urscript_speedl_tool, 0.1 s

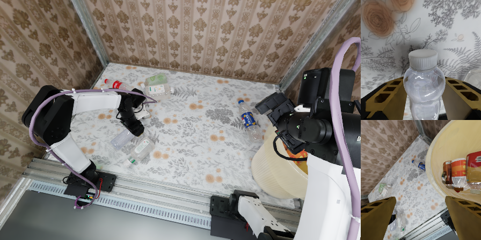R 268 386 242, 22 79 58, 61 35 -71, 93. L -229 727 405, -1 100 -1, 74 0 -67, 53. Camera 751, 0 84 54, 100 0 0

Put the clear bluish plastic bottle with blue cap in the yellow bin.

speedl(in_tool([-0.130, -0.080, 0.023, 0.33, -0.01, -0.06]), a=5) # right
rq_move(1) # right
speedl(in_tool([0.000, 0.000, 0.000, 0.00, 0.00, 0.00]), a=5) # left
rq_move(220) # left
